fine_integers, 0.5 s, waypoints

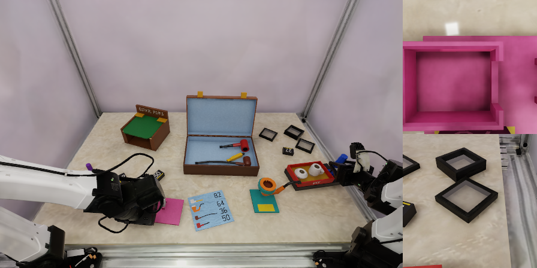R 314 -491 81, 94 12 -31, 13 -99 1, 41. L 146 201 36, 39 -6 -92, -12 -99 2, 56. Camera -172 28 638, 76 -1 -65, -1 -100 1
31375,-49052,8063,-24799,-1649,-18081,4082,14602,20106,3622,30348,-1821,6169,5584

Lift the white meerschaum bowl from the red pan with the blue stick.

31289,-49010,7879,-24852,-1621,-17923,4204,13440,20011,6475,30444,-1750,6226,5706
